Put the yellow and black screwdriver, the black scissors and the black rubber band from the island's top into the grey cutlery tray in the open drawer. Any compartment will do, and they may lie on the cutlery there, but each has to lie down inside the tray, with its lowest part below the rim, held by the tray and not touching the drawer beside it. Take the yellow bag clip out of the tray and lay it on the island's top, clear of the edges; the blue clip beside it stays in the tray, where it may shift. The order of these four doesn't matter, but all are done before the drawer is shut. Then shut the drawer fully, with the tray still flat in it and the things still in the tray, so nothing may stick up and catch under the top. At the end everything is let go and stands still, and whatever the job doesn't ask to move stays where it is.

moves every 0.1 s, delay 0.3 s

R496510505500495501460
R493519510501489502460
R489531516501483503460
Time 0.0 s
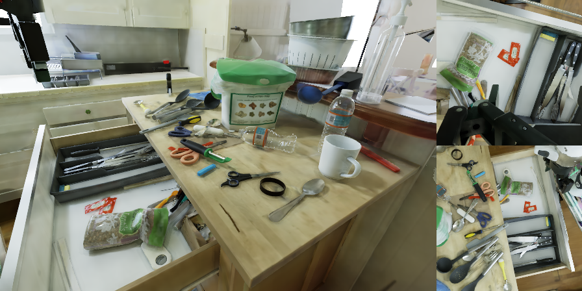C528 R407527366489599509431486571088e319460289

R487538521502479504460
R490531518502483504460
R489532519503482504460
R489533520504480505467
R491526518504484504476
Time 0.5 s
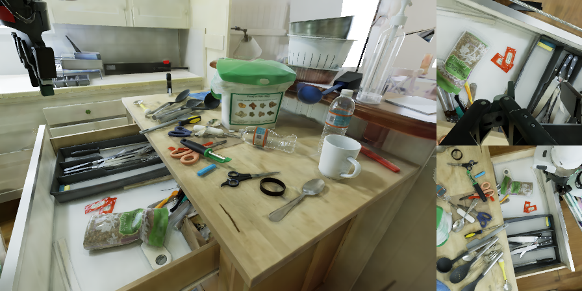C528 R403536370484599505421484559047e323459289

R489530519503482504486
R488533521504480505495
R490527519504484504500
R489530520503483505500
R488533522503481505500
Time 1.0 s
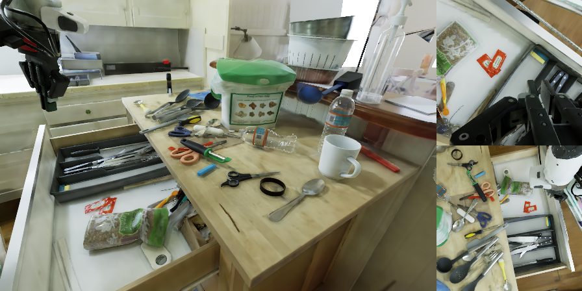C528 R400546374480598502411480541014e330455290

R490527519503484505500
R489531520503483505500
R488533521503481505500
R491527518503485504500
R489531519503483505500
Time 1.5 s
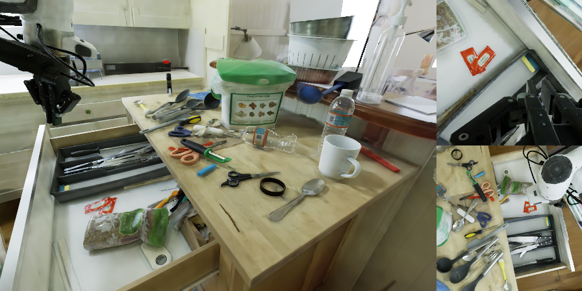C528 R395558380475597498405476521014e339451295

R489534521503481506500
R491528518503485505500
R490532520503483505500
R490534522503481505500
R492527519503485504500
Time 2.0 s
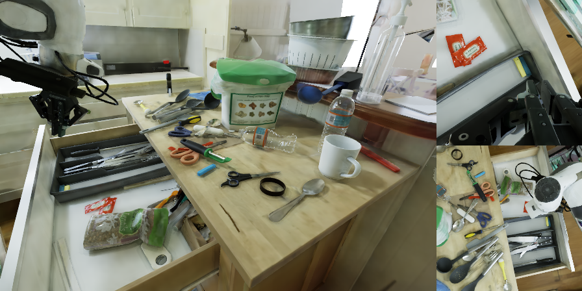C528 R391569385471595493404471499014e348447305

R492530519502483504500
R492534520502481505500
R495527518502485504500
R495532518502486504500
R494537517502485504500
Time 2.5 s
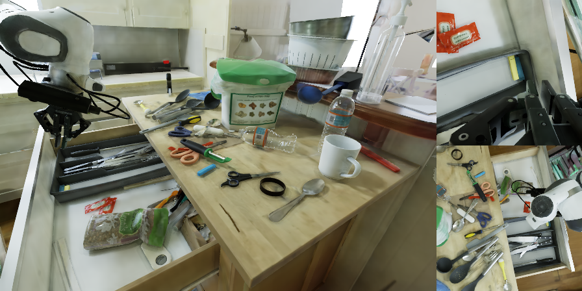C528 R386580390468594488408466478014e356445318

R495532515502488504500
R494537513502492502500
R494541513502496501500
R492543512
R494535510
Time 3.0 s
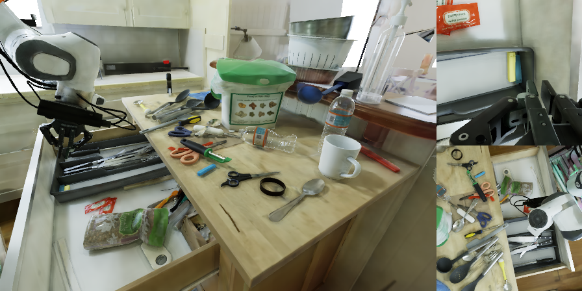C528 R382594393467593483416462461014e361445335

R494531508
R496527508
R496524508
R497521508
R497518508
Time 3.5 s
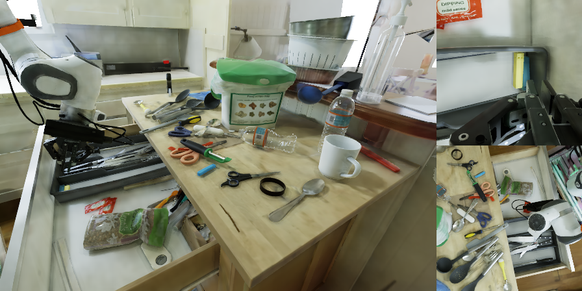C528 R379605394466593482417462460014e363448348

R498514508
R498512508
R499511508
R499511507
R499511507
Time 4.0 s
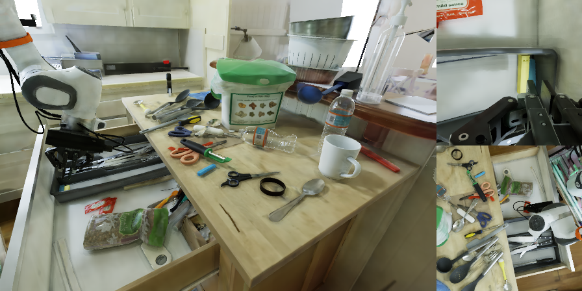C528 R378612394466592482417462460014e364451356

R499508507
R500506507
R501503507
R501502507
R501501507
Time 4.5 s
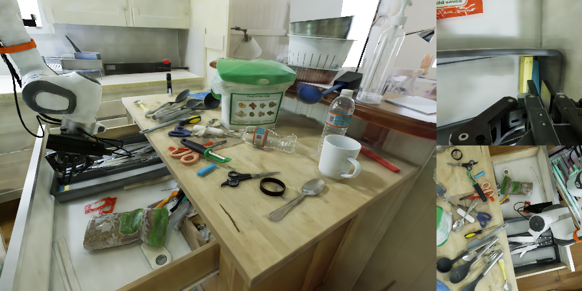C528 R377616394466592482417462460014e364453360

R501501507
R501501506
R500501504
hold
hold
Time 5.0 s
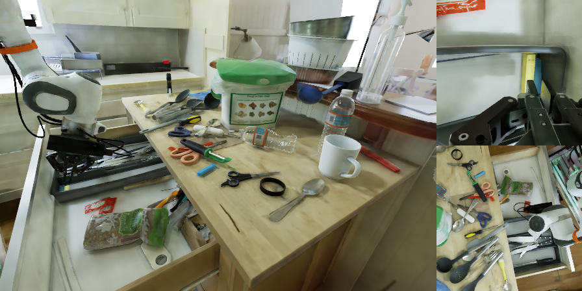C528 R377616395467593483417462459014e364453360

hold
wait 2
R499507498
R497514496500501500500
R497515496
R496517494499501500500
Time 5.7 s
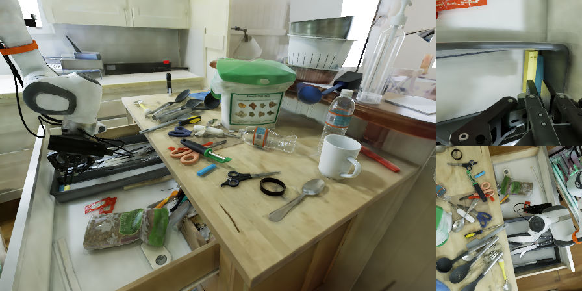C528 R377616396467593484417463459014e364454361

R497516495
R498514497
R499512499
R500511500
R500509500
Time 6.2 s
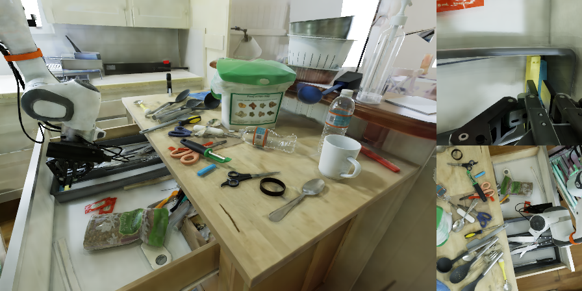C528 R375622395466593484416463460014e365456366

R500509500
R500509500
R500509500
R500506500
R501505500
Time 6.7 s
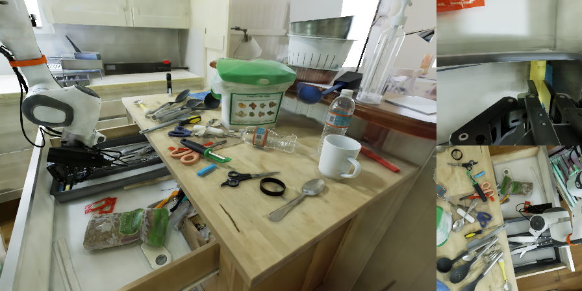C528 R375626394466593484416463460014e366458369

R501505500
R501505500
R501505500
R501505500
R501505500
R501505500
R505504502
R508504503
R513504505
R516504506
R519504506
R521505505
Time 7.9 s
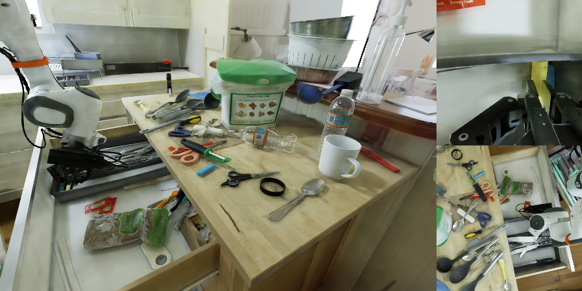C528 R375626395466593484416463460014e367459370

R522505504
R523505503
R523505502
R523505501
R518497499497499500500
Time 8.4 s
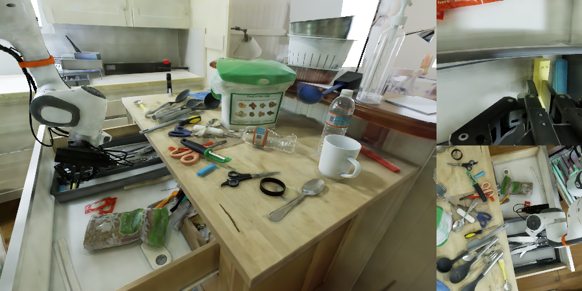C528 R379626398466593486416463461014e368460370

R513489497497499500500
R504484495500499494518
R496480495504499487518
R490477494507500480514
R482474492509500476505
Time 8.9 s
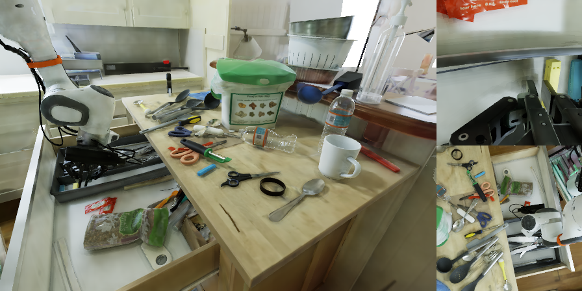C528 R385626400467593487416464460016e369460370

R481477492507500483500
R483481492504501491500
R491485494502502496500
R497489496501502498500
R498491497
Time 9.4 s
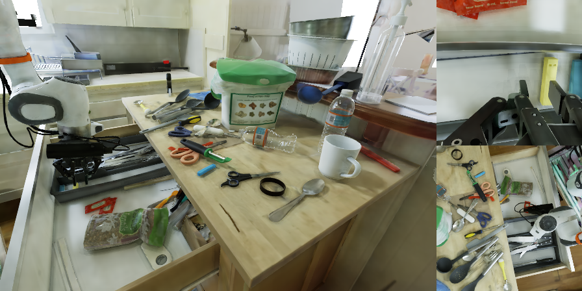C528 R383622400488599494411487456031e363456366

R498492497
R497493497
R497494498
R498496498
R499498499
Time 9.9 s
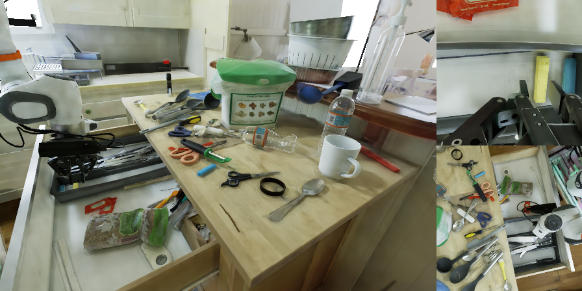C528 R382620399490599495410489457031e361454363

hold
hold
R501502501
R501502501
R501502501
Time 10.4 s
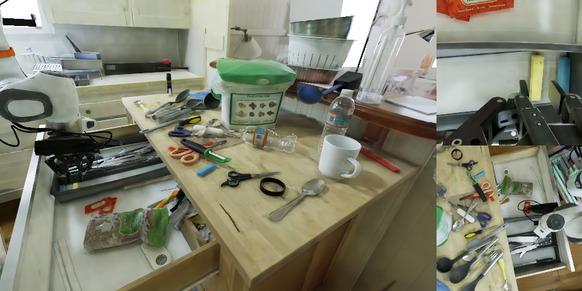C528 R382618398491599495410490458031e360453360

R501502501
R501502501
R501502501
R501502501
R501502501
R501502501
R501502501
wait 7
R497507499
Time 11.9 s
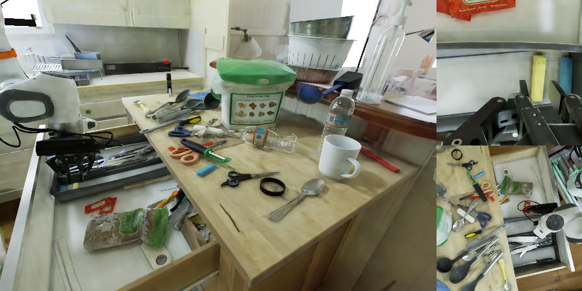C528 R382619399491599495410490458031e360453362

R494515498
R493520498
R494523499
R497520500
R499517501
R500512501
R501508502
R501505502
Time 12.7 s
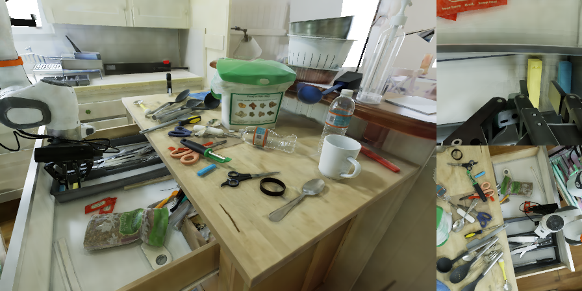C528 R379625397490599494410488458031e363457367

R501502502
R501501501502500499468
R501501501502500499468
R501501500502500499472
R501501499501500499481
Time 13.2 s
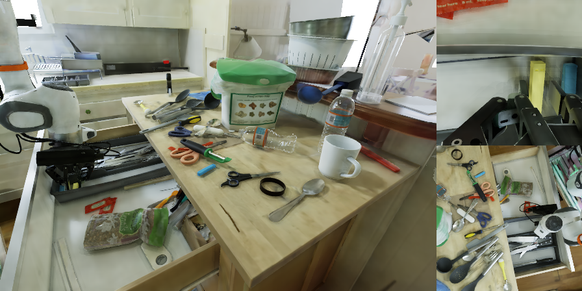C528 R379627398490599494410488458030e364459370

R501500499501500500489
R501500499500499500489
R500500499500499500489e497500501
R500501499
R500501499
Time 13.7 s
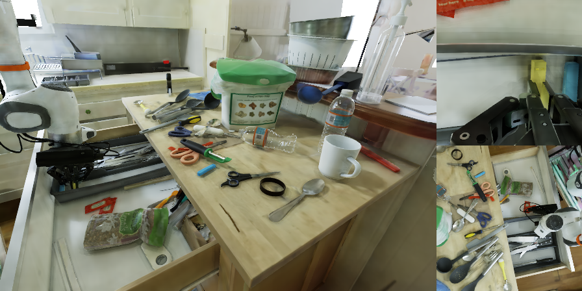C528 R379627398490599496410489457011e365459370

hold
hold
R500497499
R500493500
R501483500
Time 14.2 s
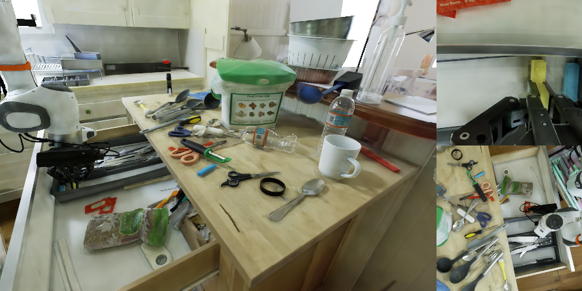C528 R379627398490599496410489457011e364459370

R500473501
R499458502
R496446502
R493446499501503502490
R489449496501503503490
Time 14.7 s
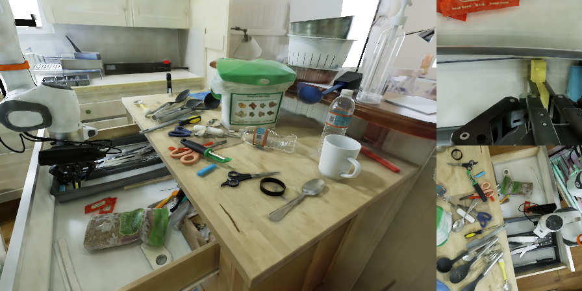C528 R382625398492600495411491455011e362458368

R487464492501503503490
R487476491500503503490
R489486491499502503490
R490491492499502502490
R492493494
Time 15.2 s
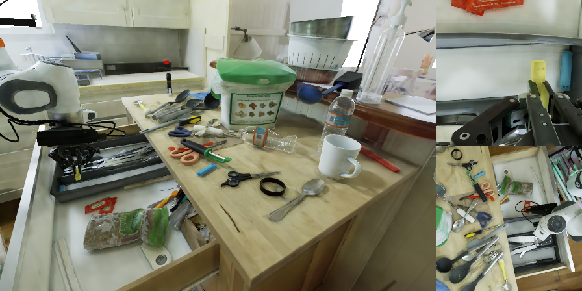C528 R383611401493600496411492456011e359449353

R492493495
R493493496
R495493498
R498495499
R499498499
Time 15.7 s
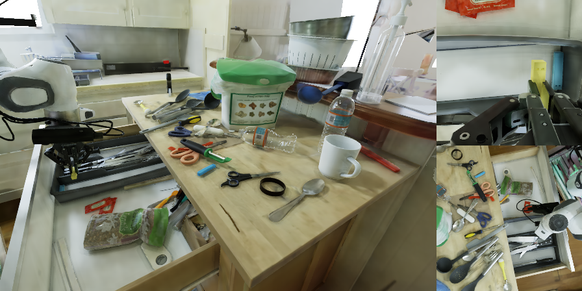C528 R382610399492600495410490456011e359448350

hold
hold
R501502501
R502502501
R502502501
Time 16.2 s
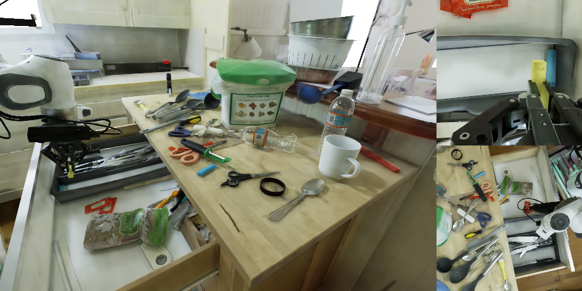C528 R381608398490599496410490457011e359447346

R502502501
R502502501
R502502501
R502502501
R502502501
R502502501
R502501502
R501501502
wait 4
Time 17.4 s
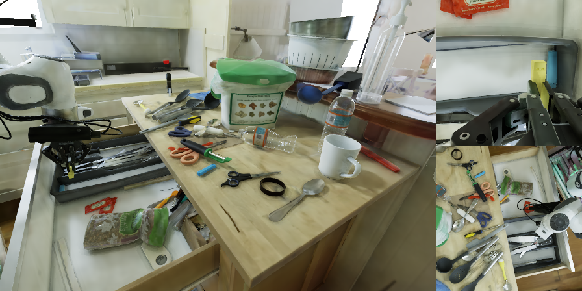C528 R381609399491599495410490457011e359447347

hold
R509493498
R519486495
R536474490500499500490
R548462485
R556452482501500502490
R558447481
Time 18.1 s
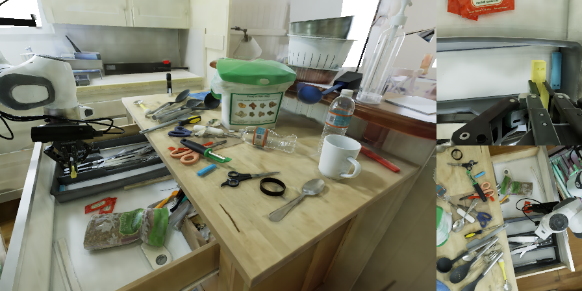C528 R384608399492600495411491456011e360447346

R557446481502499502490
R555447480501497502490
R555449480501497502490
R556451479501496502490
R552458481500496501490
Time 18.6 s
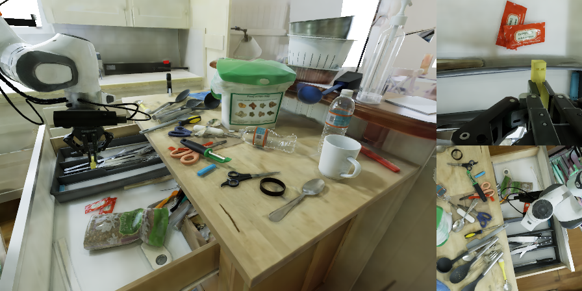C528 R408592393492600495410490457011e363445330

R548464483500496501490
R543470485499496501490
R529479488499497501490
R530482488499497501490
R534484488499497501490
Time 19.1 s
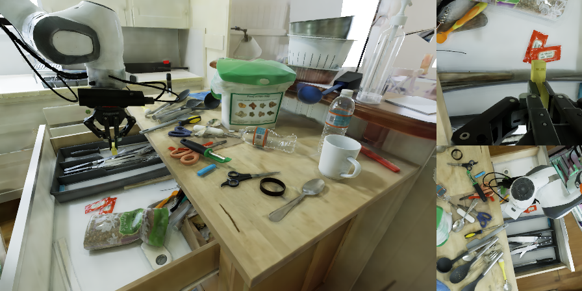C528 R426579389491600496411491455011e363445322

R542483488498496501490
R533488490498497502490
R535490492498497502490
R537491494499498503490
R543490494500498503490
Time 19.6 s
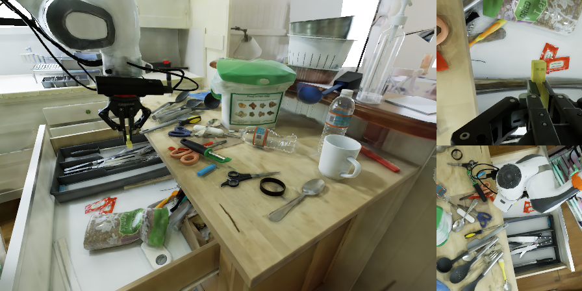C528 R439571386493600496412492454011e364445323

R534492495500498503490
R536494495499498502490
R538495497499498502490
R544494497500498503490
R535496497500498503490
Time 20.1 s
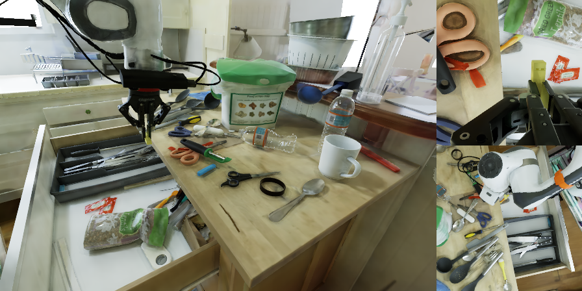C528 R453567384493600495412492453011e368446331

R538498498499498503490
R540499499499498503490
R546499500500498503490
R537500499500498502490
R539501499500498502490
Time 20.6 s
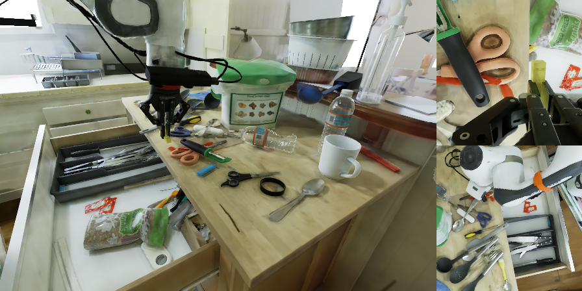C528 R467566384493600495413491452011e373449341

R541501501500497502490
R546500501500497503490
R537500501500498503490
R539501502500498503490
R541501504501498502490
